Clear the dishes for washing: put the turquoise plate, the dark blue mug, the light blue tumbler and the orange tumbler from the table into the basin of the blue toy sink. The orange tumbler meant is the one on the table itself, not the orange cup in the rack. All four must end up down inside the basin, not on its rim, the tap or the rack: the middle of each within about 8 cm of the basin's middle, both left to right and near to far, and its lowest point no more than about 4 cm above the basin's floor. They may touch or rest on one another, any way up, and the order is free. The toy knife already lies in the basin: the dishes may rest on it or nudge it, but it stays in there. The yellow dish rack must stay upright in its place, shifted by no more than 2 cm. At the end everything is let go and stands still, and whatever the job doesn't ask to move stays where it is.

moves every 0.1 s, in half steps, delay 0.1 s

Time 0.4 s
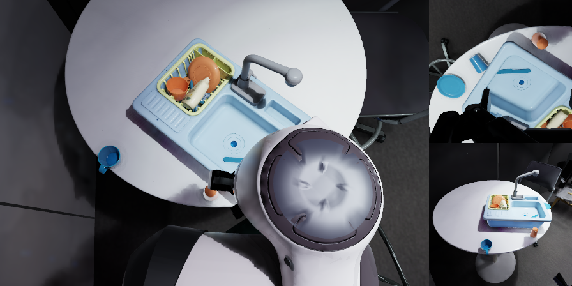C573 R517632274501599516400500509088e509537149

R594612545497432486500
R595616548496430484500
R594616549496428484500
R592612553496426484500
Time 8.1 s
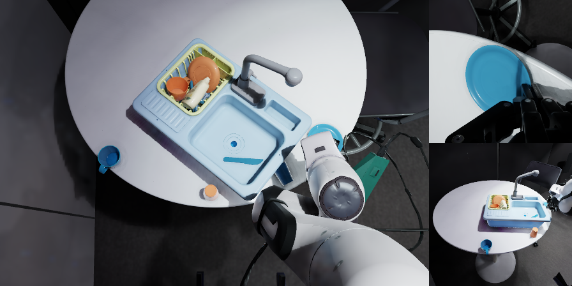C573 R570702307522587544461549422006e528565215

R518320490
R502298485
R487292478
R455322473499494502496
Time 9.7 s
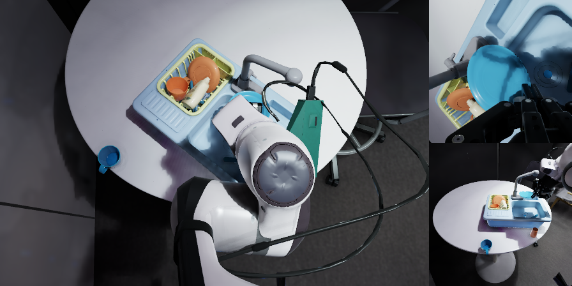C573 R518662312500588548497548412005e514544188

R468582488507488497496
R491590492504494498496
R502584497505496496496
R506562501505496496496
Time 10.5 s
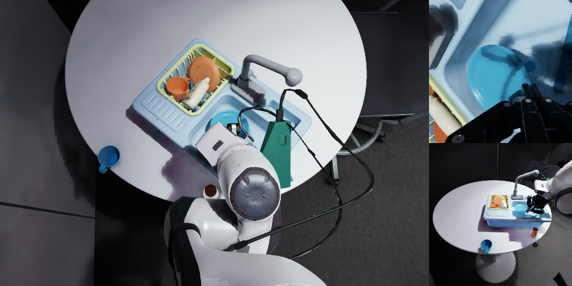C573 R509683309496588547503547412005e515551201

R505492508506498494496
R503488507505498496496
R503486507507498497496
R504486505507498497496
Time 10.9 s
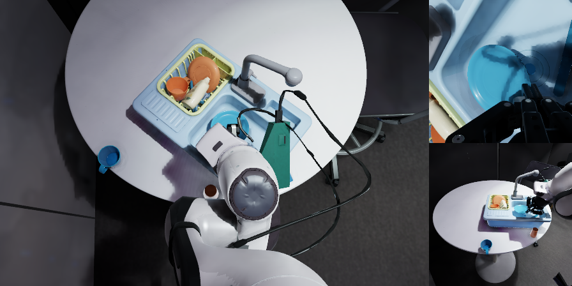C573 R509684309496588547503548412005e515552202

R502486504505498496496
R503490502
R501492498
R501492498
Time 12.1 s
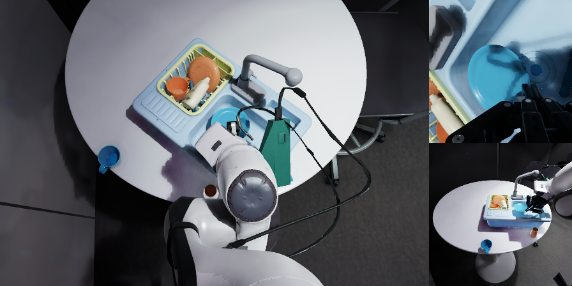C573 R509682311497587550505550414005e514552202

R500502496
hold
hold
hold
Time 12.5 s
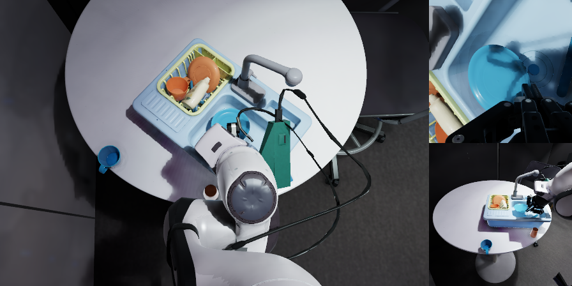C573 R509682310497587550505550413005e514551202

hold
R501504498495500501496
R501508498488500500496
R501514498481500500496
R501516503477500500496
R500516507475500499496
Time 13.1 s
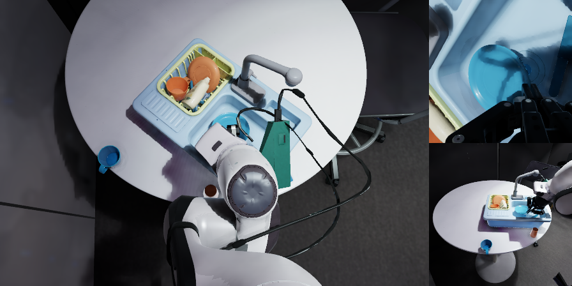C573 R510684308497590544505544410005e513551201

R500518512475500499496
R499518513484500500496
R500518516491502499496
R501518514
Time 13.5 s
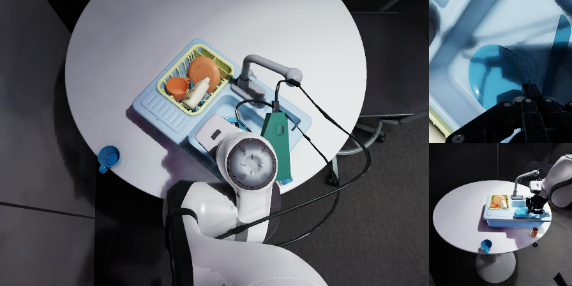C573 R509685307497594533506534406005e513551201

R501520514
R501520517497502501516
R501518517499502502516
R501518517500502500515
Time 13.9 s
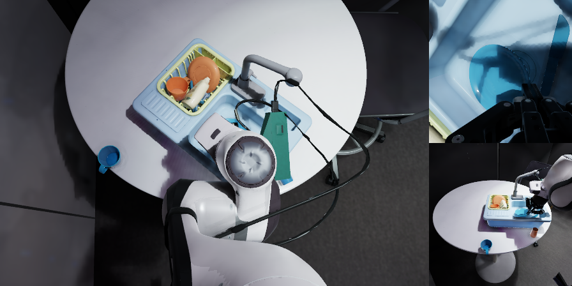C573 R509686307498595532507532406010e512551202

R501516517500502500505
R501516517
R501514517
R502512513
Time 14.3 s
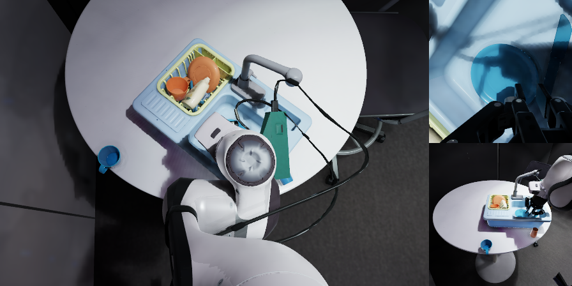C573 R509687308497595532506532406021e512552203

R502506508
R502502504
hold
R500496500
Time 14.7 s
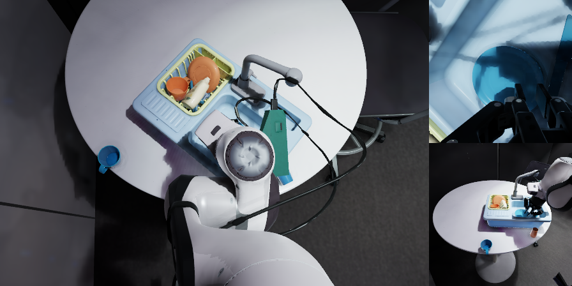C573 R509689309498595532506532405021e513553204

R501496498
R501496498
R501496498
R501496498
R501496498
R501496498
R501496498
R500484493
R501472487
R499438474499502502500
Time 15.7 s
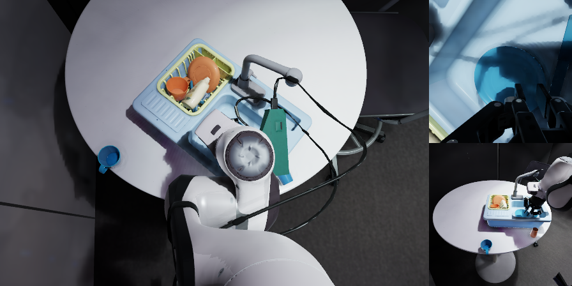C573 R509688309498595532506532406021e513553204

R499408460497504501500
R477398449495518504500
R456400445491532507500
R424432452489552510500
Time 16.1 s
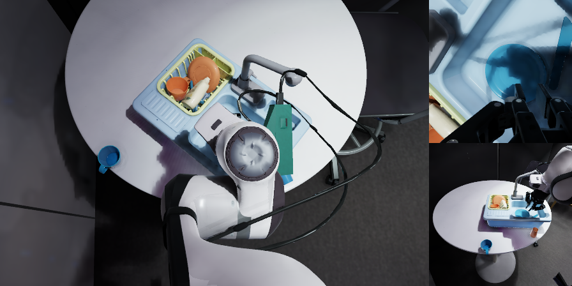C573 R509677308499594534501534406021e511548197

R432464462490544508500
R419488472489556510500
R410502479488568512500
R396504487486582512500
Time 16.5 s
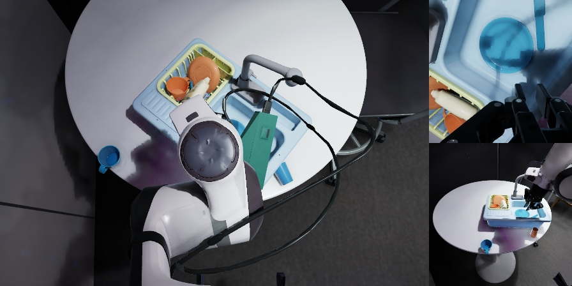C573 R497670304502595530475530408021e507545190

R384500495486588512500
R379502504487592513500
R380506509487592513500
R382512513486594512500
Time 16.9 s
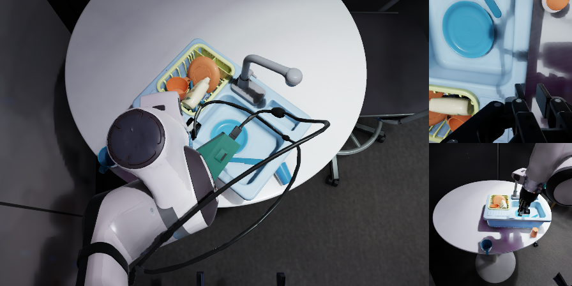C573 R482669302505597524439522424021e502545190

R381516515485594514540
R379518516485594514540
R375528514484594516540
R372538512484592516540
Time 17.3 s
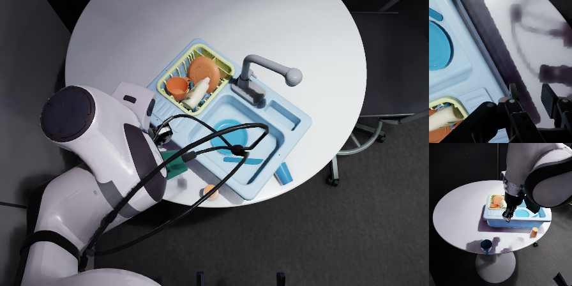C573 R462669302508598515407513465037e494549195

R370552511484592516539
R370562511482590517529
R381564508484582516520
R393562508485574514511
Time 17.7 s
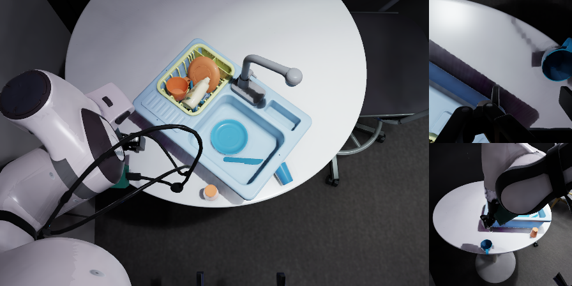C573 R444674303504600508401503511074e487555201

R417548506487556511500
R437534504489540507500
R460522501490524505500
R474514496491514504500
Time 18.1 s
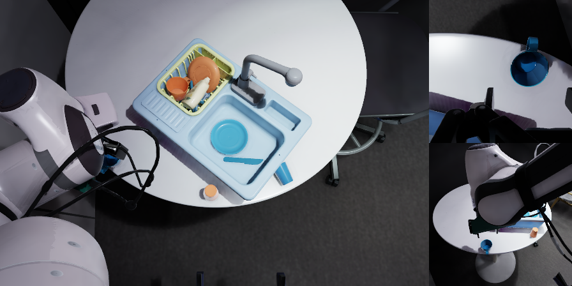C573 R433680304501600504407499538081e481562206

R483510494491506504500
R486510492492504502500
R486510489492502502500
R486510489492502502500
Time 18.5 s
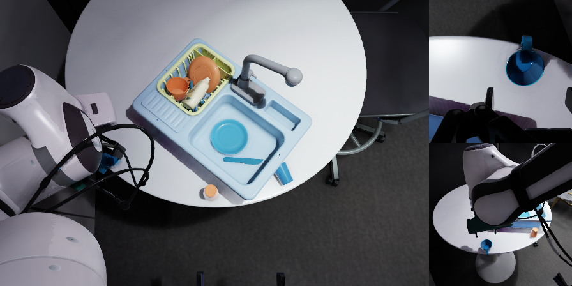C573 R432680305501600504409499541081e480563207

R486510492492500502500
R490506497
R496504500
hold
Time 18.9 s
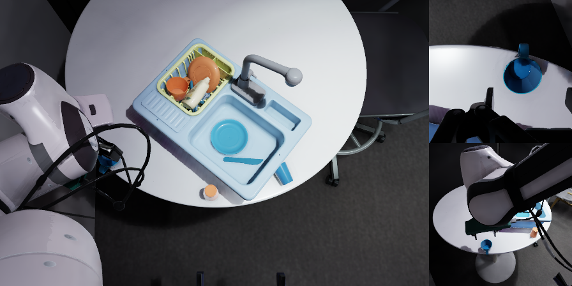C573 R430681303500600500410500543081e479564208

hold
hold
hold
hold
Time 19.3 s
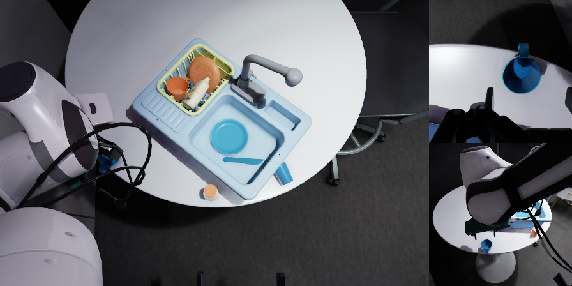C573 R430682304500600500409500542081e479565208

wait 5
R501512498
R499524497
R499556497
R498586499
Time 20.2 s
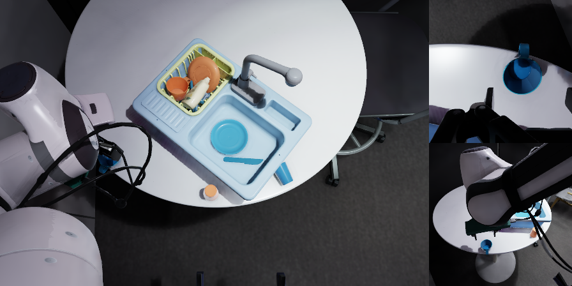C573 R430683304500600499409500541081e479565209

R496592502
R495586504
R494562506
R491540507
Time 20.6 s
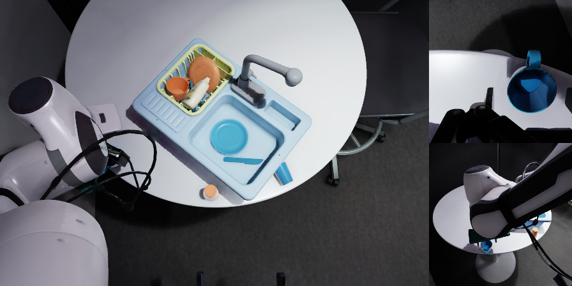C573 R431693303501600498409502542081e477569212

R490520508505500503500
R489510507505500503500
R489506507
R489506507
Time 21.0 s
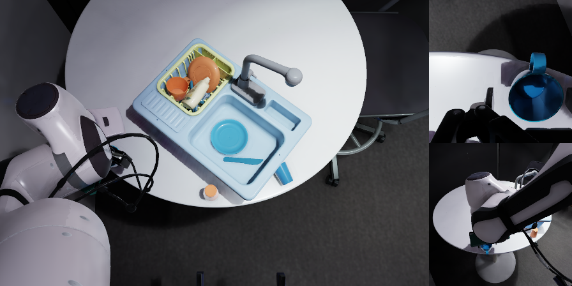C573 R431698303501600498409502542081e476571213

R490506505
R491506507
R492506505
R496506502
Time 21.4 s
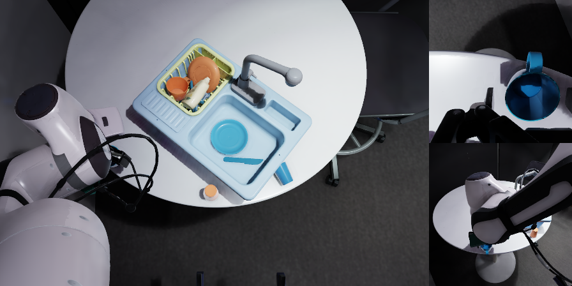C573 R430698303500600500409501541081e476572213

hold
hold
hold
hold
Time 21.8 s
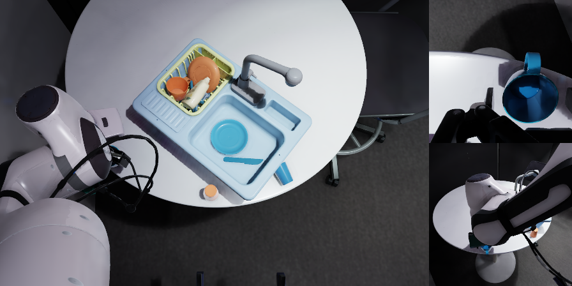C573 R430699304500600500409500541081e476572213

hold
R501498498500502500460
R501498498500502500460
R501498498500502500460
R501498498500500500460
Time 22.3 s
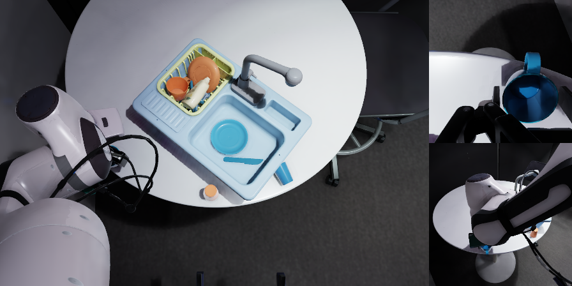C573 R430699304500600500409500542064e476572213

R508488498500500500460
R515480498500498500460
R537452497500494500460
R558426493500490500490
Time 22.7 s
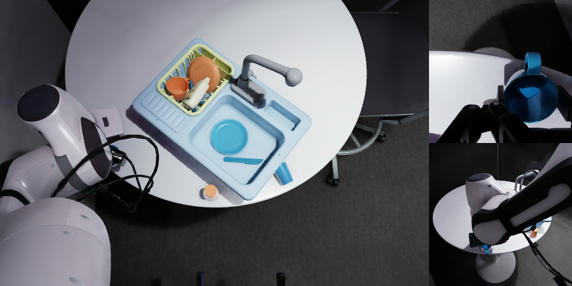C573 R430698304500600501409500542059e477571213

R587392487498484499490
R608370479498478499490
R630364471497474498490
R644370463497472498490
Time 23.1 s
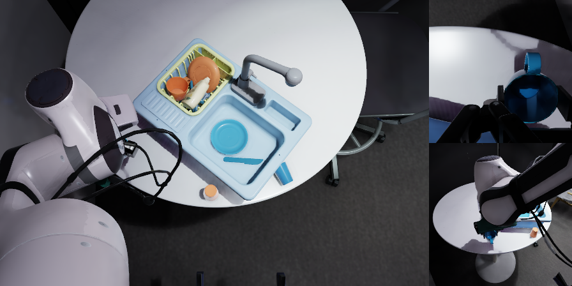C573 R441686307499600502407498537059e483564209

R656390458495470497490
R663410458496468495490
R670438458498466496490
R674456460498464496490
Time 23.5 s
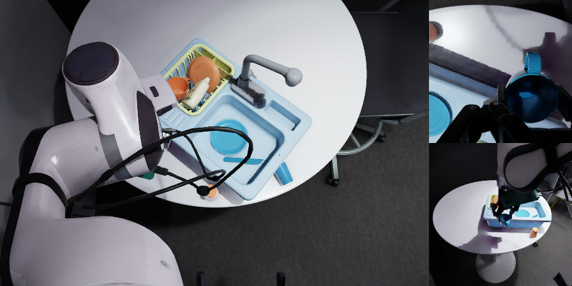C573 R463670306498600502403498525059e494553201

R675474461498464496490
R673484464498464496490
R671494468499464497490
R669502471499464497490
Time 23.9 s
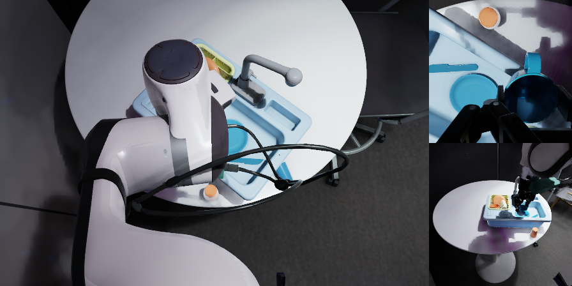C573 R490667302499600500401499510059e502548196

R647516476501468498490
R626530480501470498490
R578550486502478501490
R540568491502484501490
